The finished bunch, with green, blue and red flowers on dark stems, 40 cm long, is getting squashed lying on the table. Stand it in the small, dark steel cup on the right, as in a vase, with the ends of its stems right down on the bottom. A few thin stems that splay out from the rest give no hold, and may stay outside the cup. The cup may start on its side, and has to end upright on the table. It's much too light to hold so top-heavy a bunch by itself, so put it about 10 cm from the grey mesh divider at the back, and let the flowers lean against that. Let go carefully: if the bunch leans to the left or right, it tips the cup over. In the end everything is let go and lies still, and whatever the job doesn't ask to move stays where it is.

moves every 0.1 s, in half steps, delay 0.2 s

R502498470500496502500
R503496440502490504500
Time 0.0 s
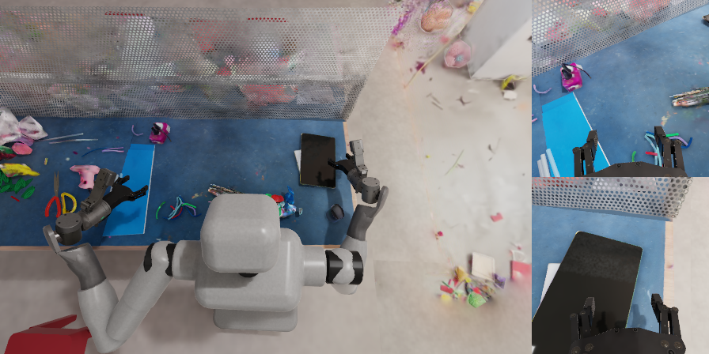C569 R580773378480561576597503522072e573759253 L394737337537557574589501455072e397729220

R509498424500490502500
R509502448
R507498450500494502500
R505494436502490504500
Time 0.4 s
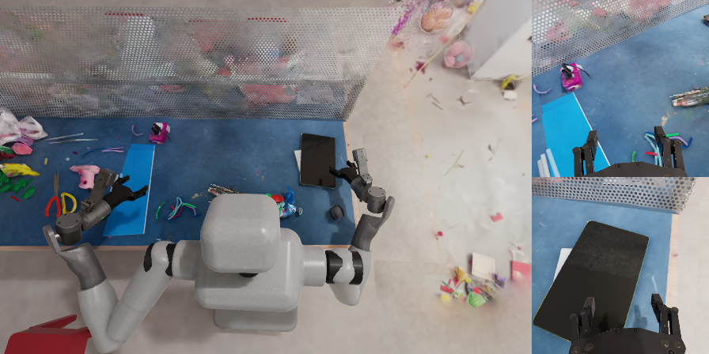C569 R581773367475561575596505528072e574757245 L394737337537557574589501455072e397729220

R511498424500490502500
R507502448500494502500
R507502448500494502500
R505496436500490504500
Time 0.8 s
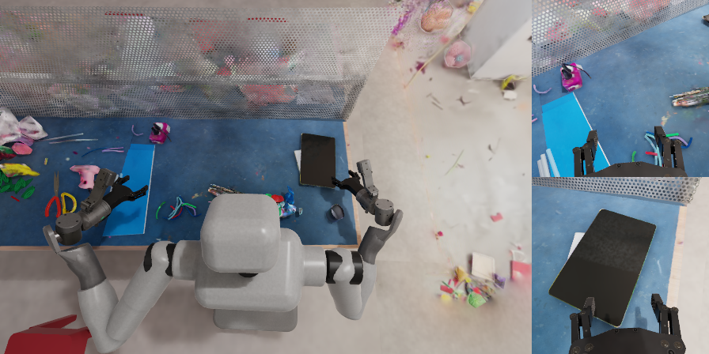C569 R582771355468559574593507535072e574753234 L394737337537557574589501455072e397729220

R509498424500490504500e511458430
R507500450e517460446
R509506446496494500500
R505498434500490502500
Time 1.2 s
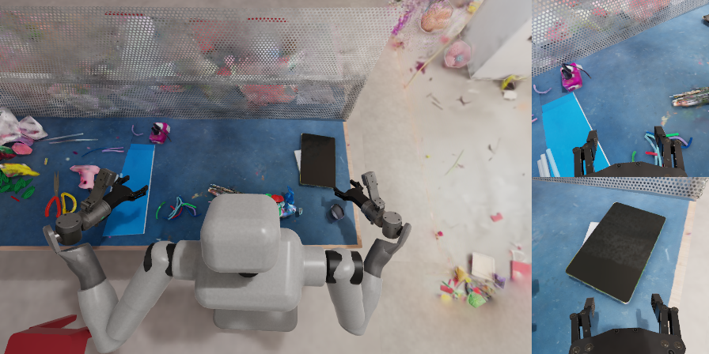C569 R582771344461557573591510540072e574748225 L394737337537557574589501455072e397729220

R509498424500490502500
R507500448e513450450
R507500450498496502500e519440450
R505504430498490502500
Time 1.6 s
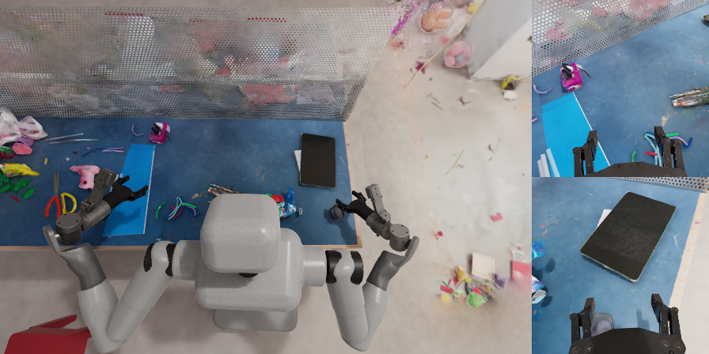C569 R583769331455555571588511547072e574740215 L394737337537557574589501455072e397729220

R509502426498490504500
R509502448498494502500e508450464
R508502458500496502500e516444466
R503504456498494502500
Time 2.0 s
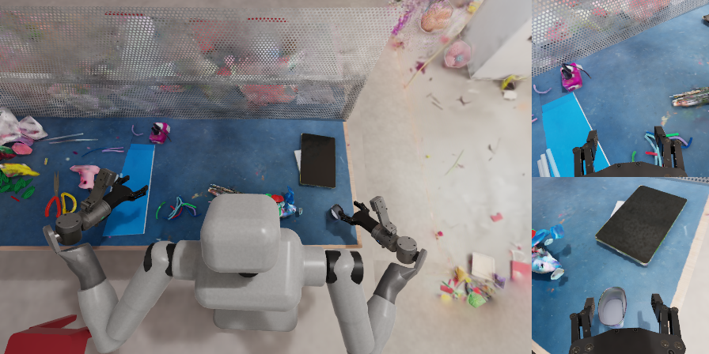C569 R583768321450553568584513552072e575732208 L394737337537557574589501455072e397729220

R506504460
R506500470498496500500e514454480
R504500474e522446482
R504506476498496500500
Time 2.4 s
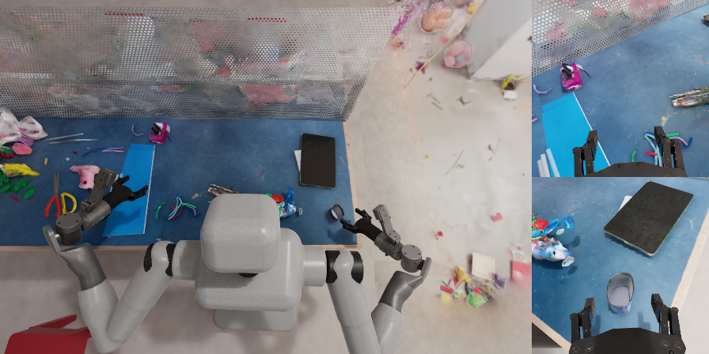C569 R584768314447552567582514555072e576724203 L394737337537557574589501455072e397729220

R502504480
R502500486e518462492
R502498486500498502500e522454492
R500504480
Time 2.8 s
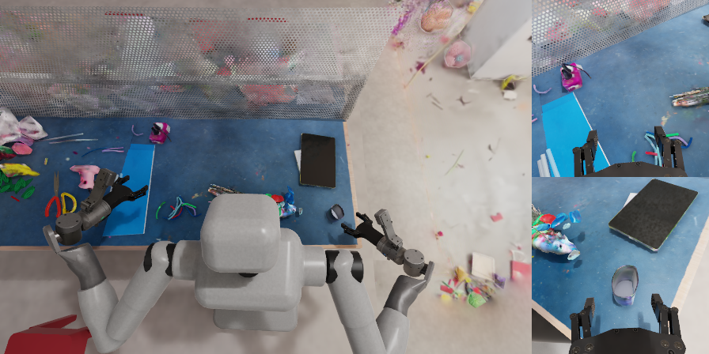C569 R584768311446552566582514556072e578718201 L394737337537557574589501455072e397729220

R502504484
R502502492
Re506488500
Re508490500
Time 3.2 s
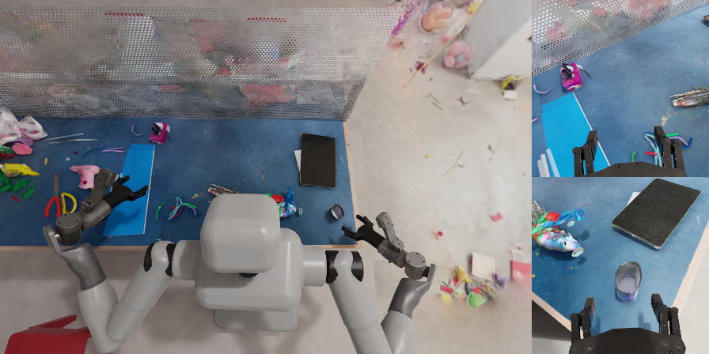C569 R584768308444552565581515557072e580713200 L394737337537557574589501455072e397729220

hold
hold
hold
R494526512
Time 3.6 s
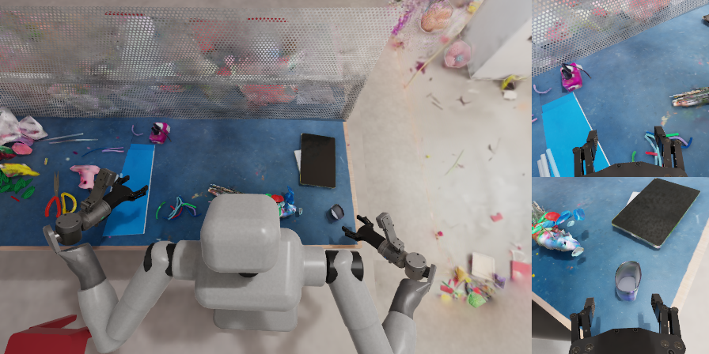C569 R585768308445552565581515557072e581713200 L394737337537557574589501455072e397729220

R488554524
R488542522
R488540524
R488546526e526516522
R488536522e524508518
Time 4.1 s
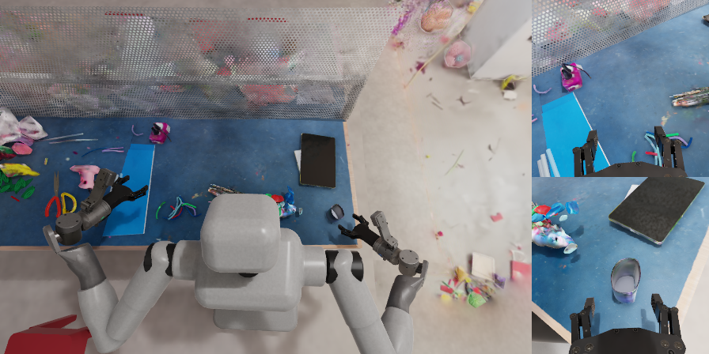C569 R583777312445553565581515557072e584716203 L394737337537557574589501455072e397729220

R484524520
R482520522
R480516522
R488510514
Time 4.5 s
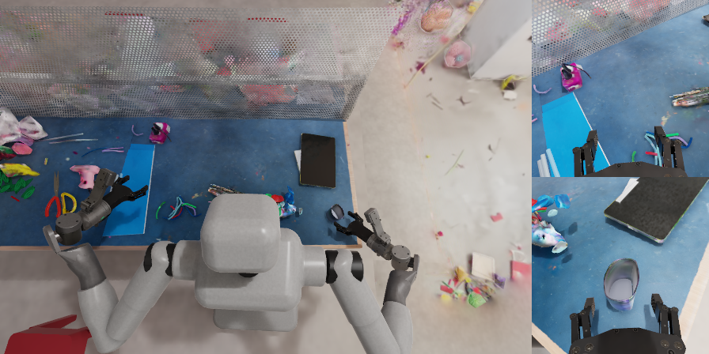C569 R580784316445552565581515557072e587718205 L394737337537557574589501455072e397729220

R490506512
R492506512
R490506512
R492506512
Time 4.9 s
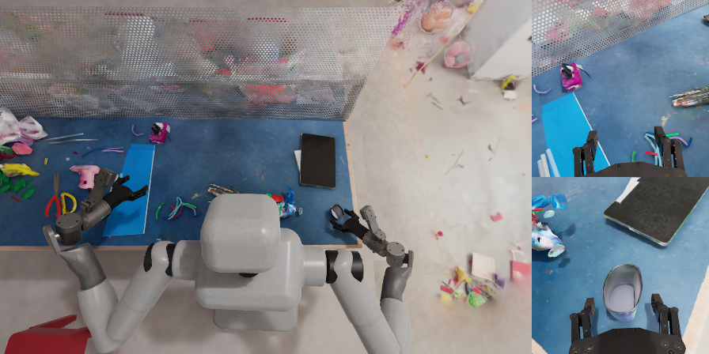C569 R578786319445552565581515557072e587720207 L394737337537557574589501455072e397729220

R492506510
R492504510
R492506510
R494502508
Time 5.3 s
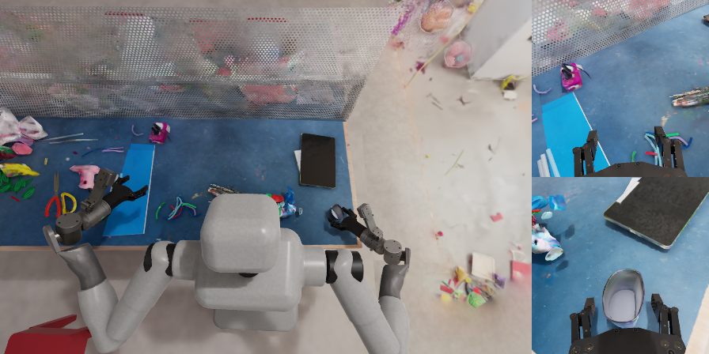C569 R576787320445552565581515557072e588722208 L394737337537557574589501455072e397729220

R498500504
hold
hold
hold
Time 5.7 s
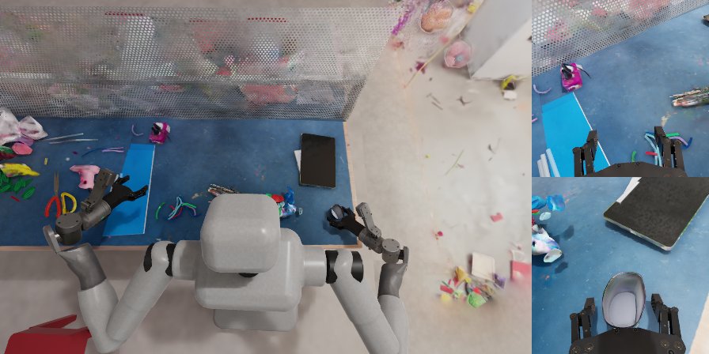C569 R575787321445552565581515557072e588722208 L394737337537557574589501455072e397729220

R500500502500498500494
R500500500500500500494
R500500500500500500487
R500500500500500500487
R500500500500500500487
R500500500500500500487
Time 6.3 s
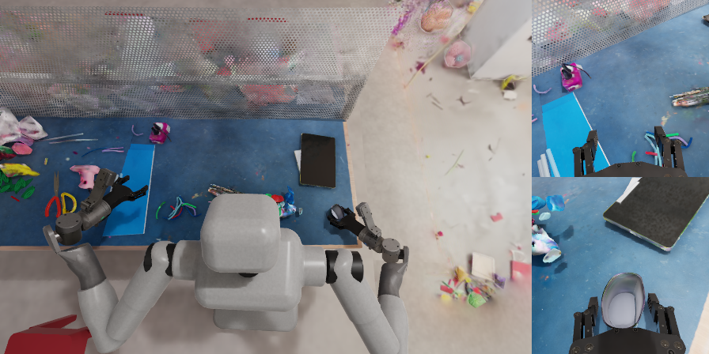C569 R576787321444552565581515557058e588722209 L394737337537557574589501455072e397729220

R500500500500500500487
R500500500500500500487
R500500500500500500487
R500500500500500500494
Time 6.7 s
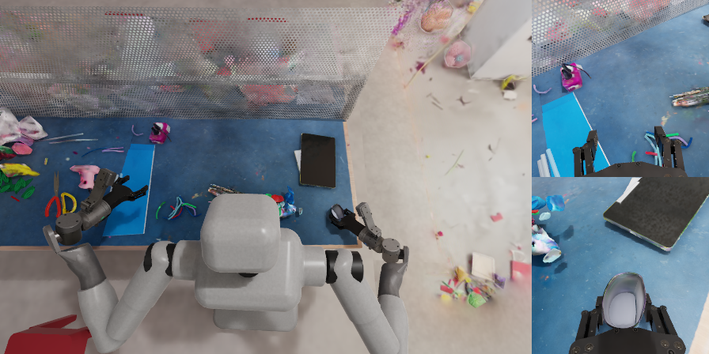C569 R575787321444552565581515557047e588722209 L394737337537557574589501455072e397729220

R500500500500500500494
R500454508500498500494
R500408518500498500504
R492396534502496498500
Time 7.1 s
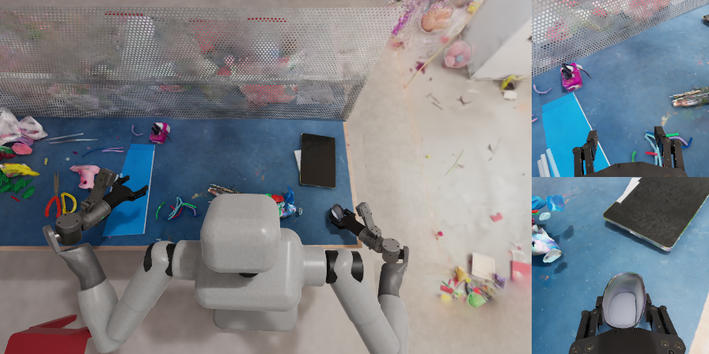C569 R576782322444552564580516557047e589721209 L394737337537557574589501455072e397729220

R484410540502494498500
R473440550502492500500
R465466560502492500500
R465480556502494500500
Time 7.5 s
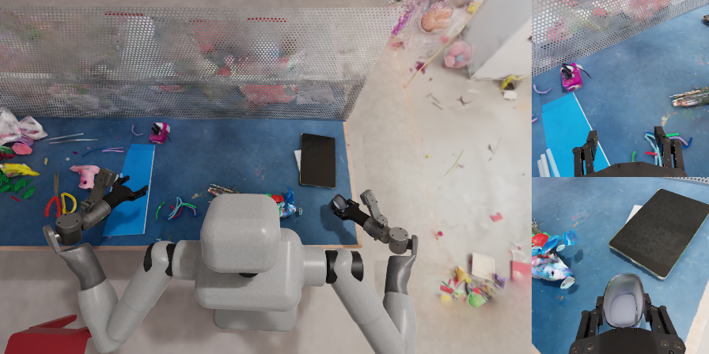C569 R573768329442553562579516560046e593720211 L394737337537557574589501455072e397729220

R461484556502492500500e529530550
R457490559502492500500e531532558
R457492565502494500500
R472494542
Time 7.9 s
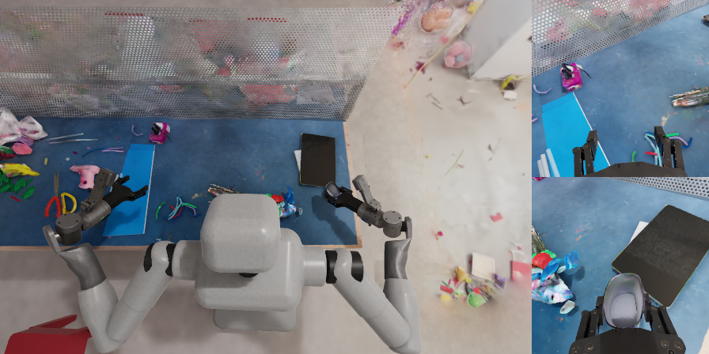C569 R564765342440553560576515563046e601725222 L394737337537557574589501455072e397729220

R470494540502494500500
R463498550502494500500
R453496561502492500500
R470496540
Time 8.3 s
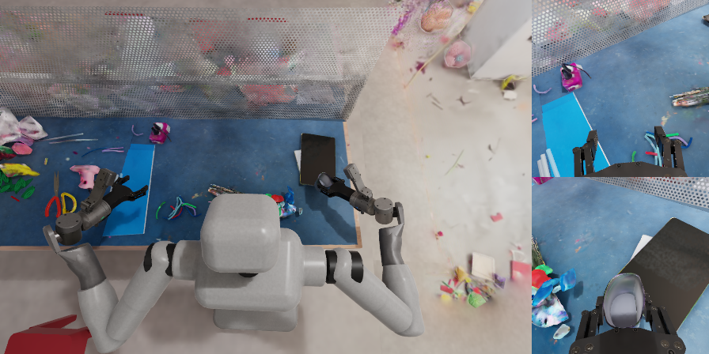C569 R558765350438553558574515566046e605728231 L394737337537557574589501455072e397729220

R468494538500496500500
R459498546500496502500
R447494557502494502500
R466496536
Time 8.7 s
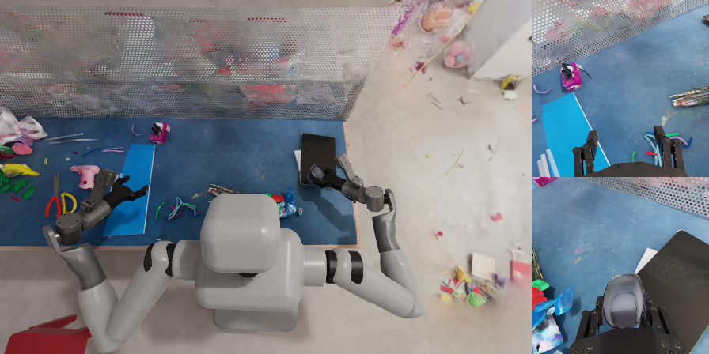C569 R551765359436553556572515568046e608730243 L394737337537557574589501455072e397729220

R464494534502496500500
R454500543500494500500
R443498551502494500500
R462494536e483528544
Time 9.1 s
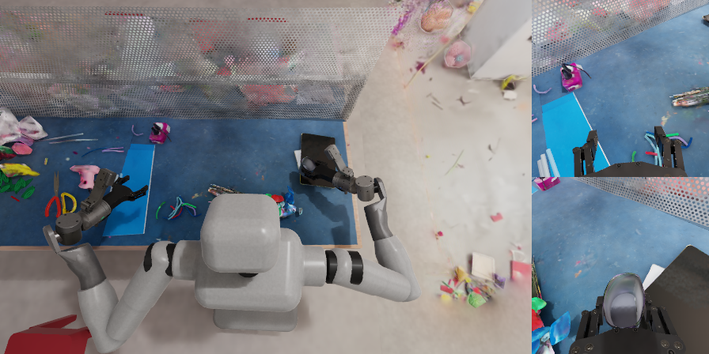C569 R543766367434553553569516570046e608734253 L394737337537557574589501455072e397729220

R458494530502496502500
R448500539
R437500545500494502500
R458496530
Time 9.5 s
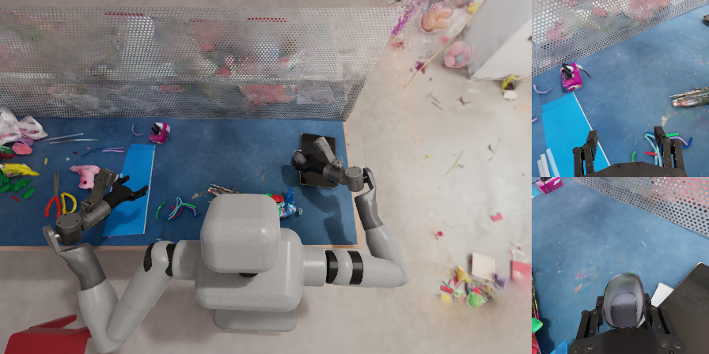C569 R534767374433553552568515572046e605740264 L394737337537557574589501455072e397729220

R458496530
R448502537502496500500
R432500541502494502500
R458496528
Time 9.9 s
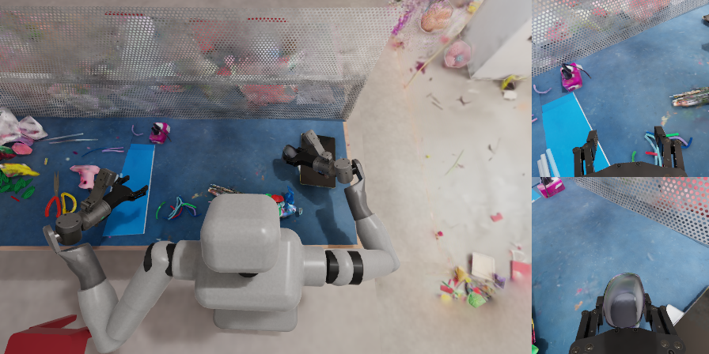C569 R524767380431553550566515574046e600744273 L394737337537557574589501455072e397729220

R456498527500498500500
R448502537500496500500
R432500541500494502500
R458498530
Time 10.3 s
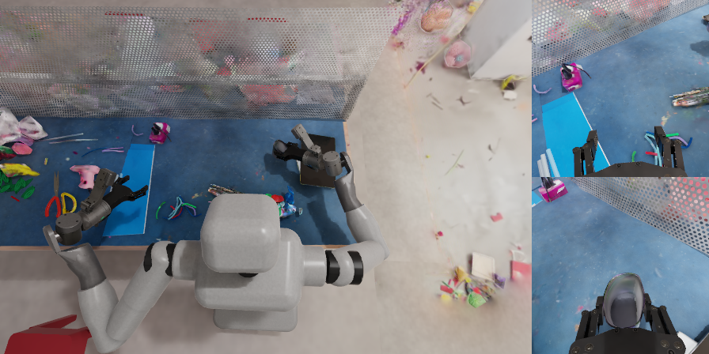C569 R514768387430553548564515575046e594746282 L394737337537557574589501455072e397729220

R456498529502496500500
R448502537
R432500541500496502500
R456498529
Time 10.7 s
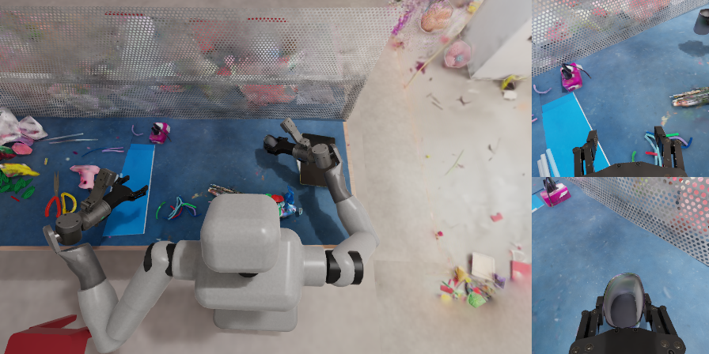C569 R504769393429553547562515577046e587747291 L394737337537557574589501455072e397729220

R458498528502496500500
R446500537502496500500
R432498539500494502500e443496549
R456498527
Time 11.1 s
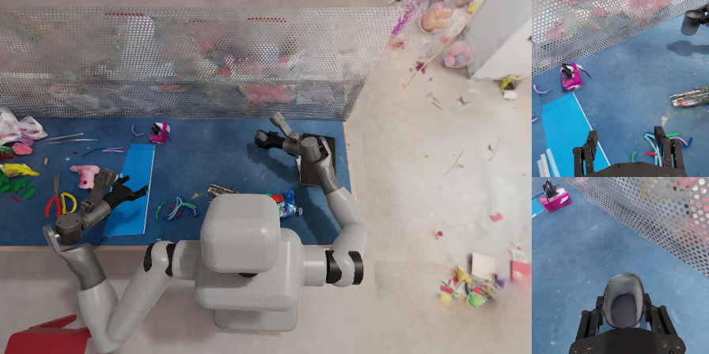C569 R494770400428553545560515578046e579747299 L394737337537557574589501455072e397729220

R456498529500496502500
R446502537
R432500541502496500500
R458500526
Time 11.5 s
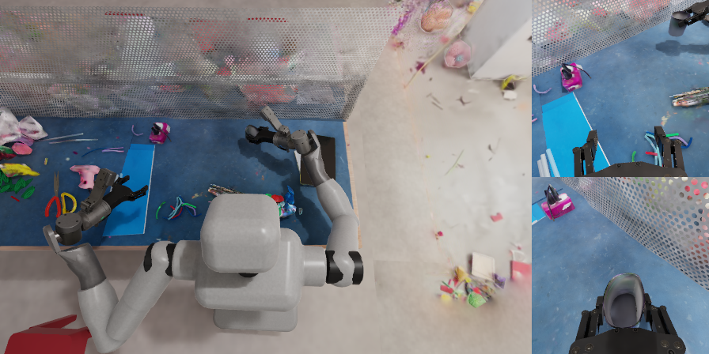C569 R485771406427553543558516580046e571745306 L394737337537557574589501455072e397729220

R466516522500496500500
R462532526
R466526518
R484526508
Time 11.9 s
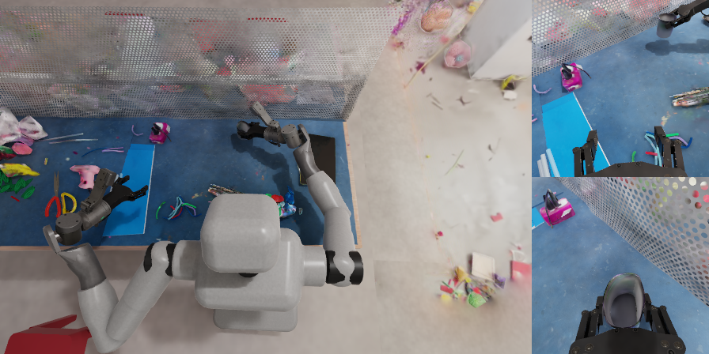C569 R476775411426553542556515581046e563743312 L394737337537557574589501455072e397729220

R496532504
R498536500
R498530498
R496524498
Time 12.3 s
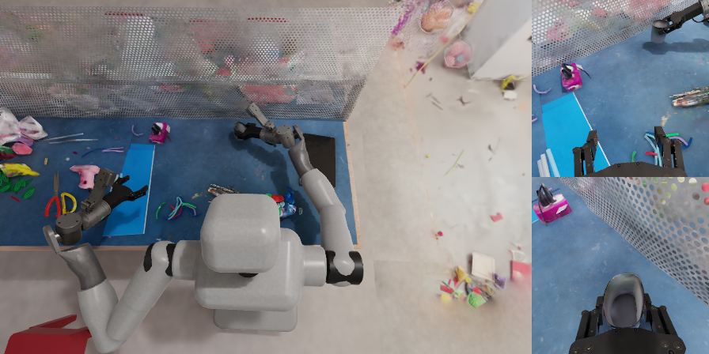C569 R474780413426553542556515581046e560742313 L394737337537557574589501455072e397729220

R496518498
R496516498
R498514498e504494506
R498514498e504494506
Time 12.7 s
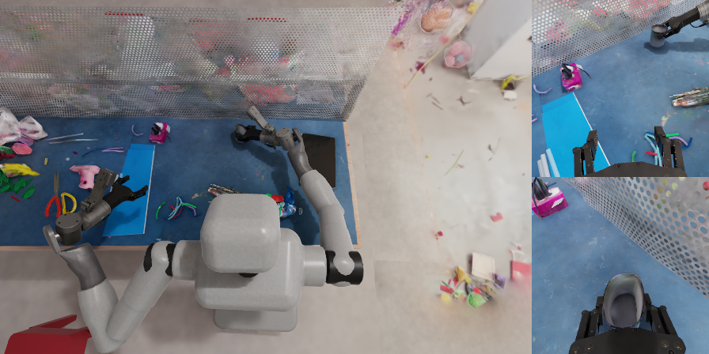C569 R474784413426553542556515581046e559742313 L394737337537557574589501455072e397729220

R502512502
R500510502
R498506502500498500526
R500504500500498500526
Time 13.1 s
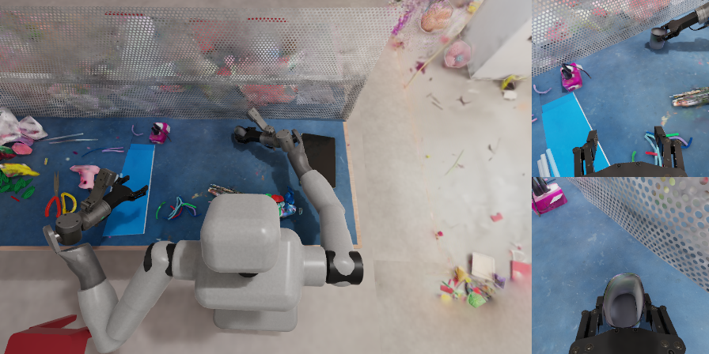C569 R474787412425552541556515581046e559742314 L394737337537557574589501455072e397729220

R500500500500500500518
hold
hold
hold
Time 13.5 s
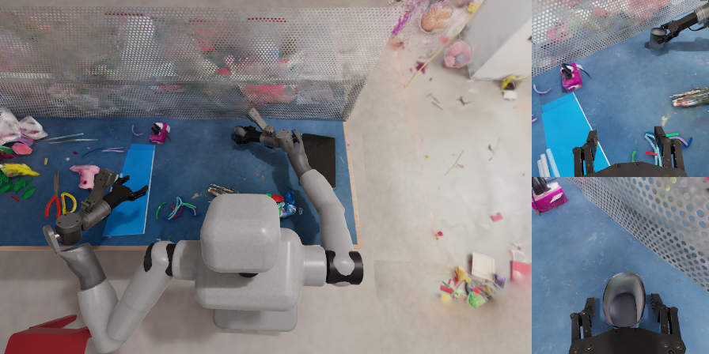C569 R474787412425552541555515582071e559741314 L394737337537557574589501455072e397729220

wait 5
R504488498 L510504504500504500500
R508478496 L520510506500506500500
R510472496 L526512508500508500500e492478492
R510472496 L528512510500508500500e488472490
R510472496 L528518506498510500500
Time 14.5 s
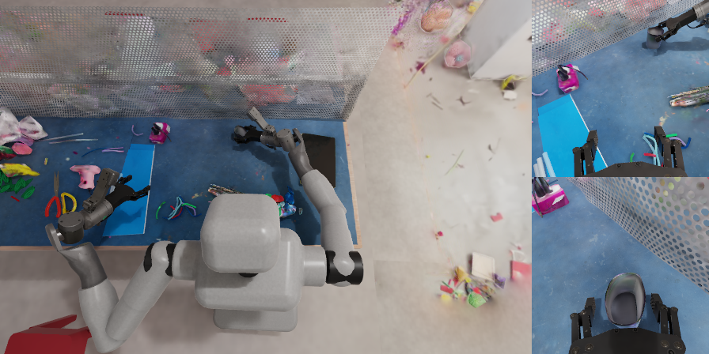C569 R475784412425553541556515582071e561742313 L397738338539556573588501452072e396728220

R510472496 L528516506500510500500
R512472494 L526514508500508500500
R510474496 L524512508500508500500e488480498
R514480496 L526510508500508500500e484478500
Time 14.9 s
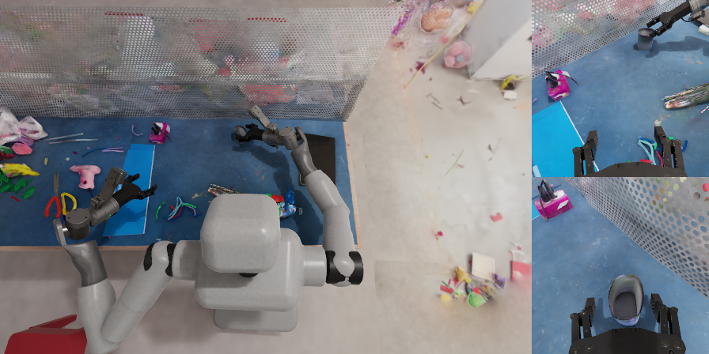C569 R477778411425553541556516582071e564742312 L402741339543557570585501447072e394725220

R518484494 L526516504498508500500
R520484492502500500500 L530514506498510498500
R520484492 L528514508500510498500
R520486492 L528512510500508500500
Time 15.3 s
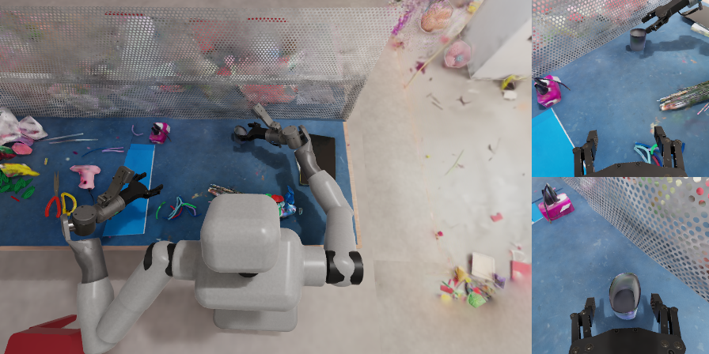C569 R481775409425552541556515582071e568742311 L407743341547557567582500442072e392723220

R520486492502502500500 L526512510500508500500
R520484490 L528512510500510500500e484488510
R516488492 L522510508500508500500e486488508
R520494494502500502500 L522512504498506500500
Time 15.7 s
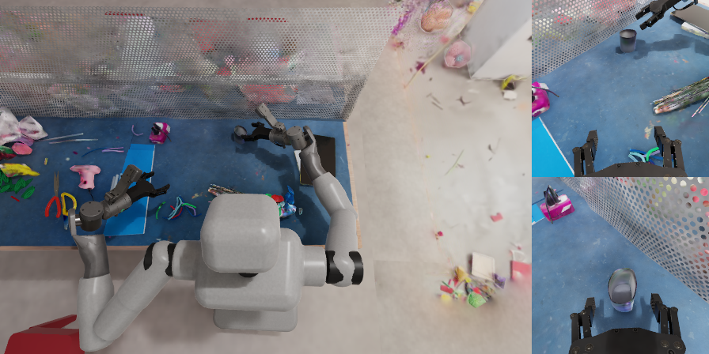C569 R484772408426552542556514581071e571743309 L412745343551556565578501437072e390723222

R524496492 L524512506500508500500
R528498490502502500500 L528512508500510498500
R528496490 L526512510500508500500
R528498488504502500500 L526512510500508500500
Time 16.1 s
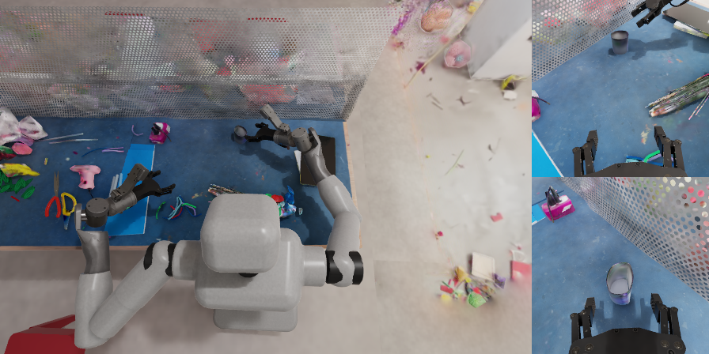C569 R489770406426551544557513581071e575743306 L417748344555556562574500433072e388721224

R530500490 L528512508502508500500
R528500490 L526512508502508500500
R524498492502500502500 L524510508500508500500
R524496492 L524510508500508500500
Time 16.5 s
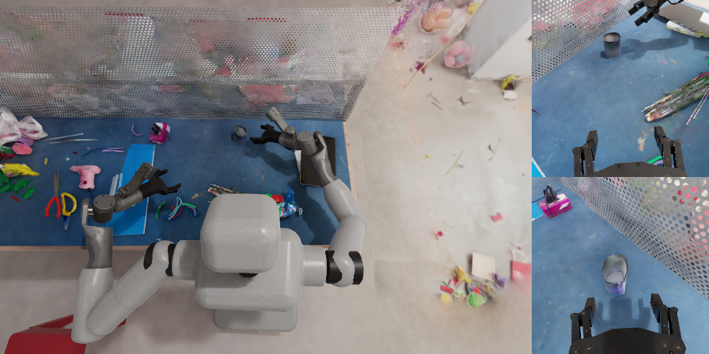C569 R495770404426550545558512581071e579744303 L422750345558556559571500430072e385721227

R526498490502502502500 L526512508500508498500
R530498490 L526512508500508498500
R528498490504502500500 L526512510500508500500
R528498492 L526510510500510500500
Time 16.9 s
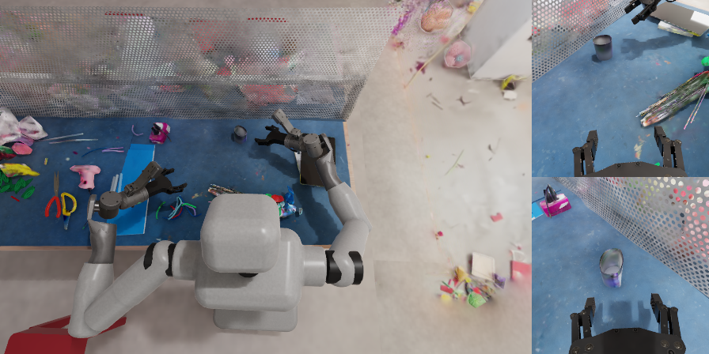C569 R500770402426549547558511580071e583744299 L427752347562556556567500426072e383721230

R528498490 L526510508500510500500
R528498490502500500500 L526512508500508500500
R526498492504502502500 L524512508500508498500
R524498490 L524510506500508498500
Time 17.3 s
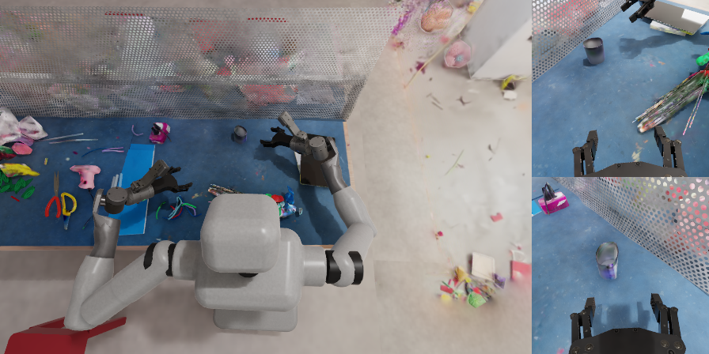C569 R506769401427548548559509580071e587744296 L432755348565556552562500422072e380720235

R528500490 L522510508500508500500
R528496490504500500500 L526510508500508500500
R528498490 L524510508500508500500
R528498490502502500500 L524510506500508500500
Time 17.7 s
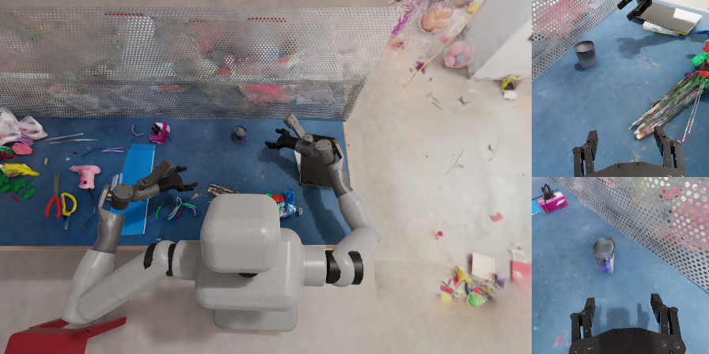C569 R512769399427546550560508580071e591744291 L437757350568556548557500418072e377719240

R528498490 L524510506500508500500
R528498490504502502500 L526510506500508500500
R526498492 L522510506500508500500
R526500490 L520510504500508502500
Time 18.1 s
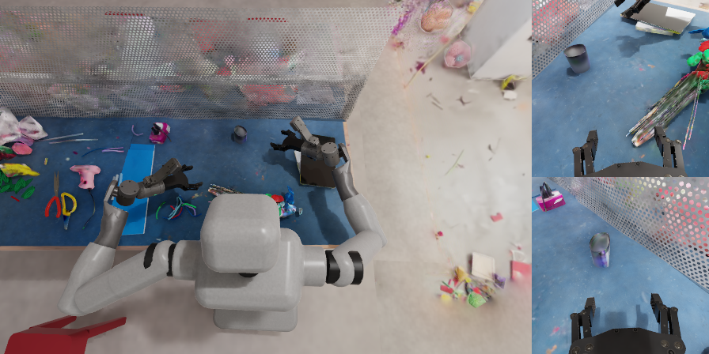C569 R517768397427545552561507579071e594743288 L441759351570556544553500415072e375718244

R526496490502500500500 L520510504500508502500
R528498490 L522508504500508502500
R528498490504502500500e508502478 L520508504500508502500
R528498492e508502478 L520508504500508502500
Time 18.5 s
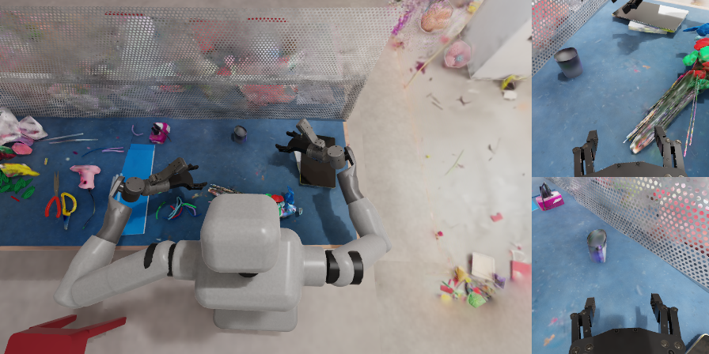C569 R522768395427544552561506579071e597743284 L445761352572557540549501413072e373716249

R528500490 L520510504500508500500
R530498490502502502500 L522510504500508500500
R526498490 L518510502500508502500
R524500490502500500500 L516508500500508504500
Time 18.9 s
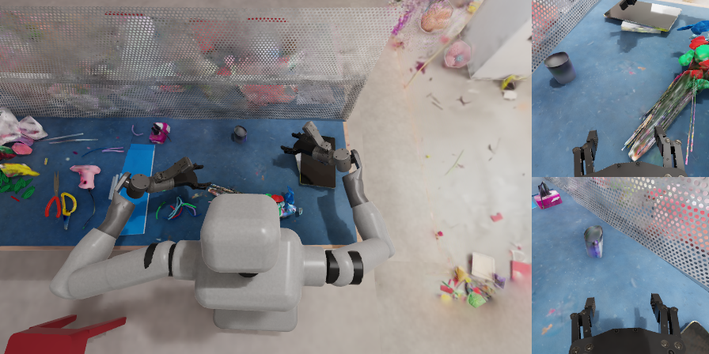C569 R528767393428543554562505578071e599742281 L449763352574557536544501410072e370713255

R526498492 L516506500500508504500
R528498490504502500500 L518506500500508502500
R530498490 L518508502500508502500
R528500488 L516508500500508504500e490460538
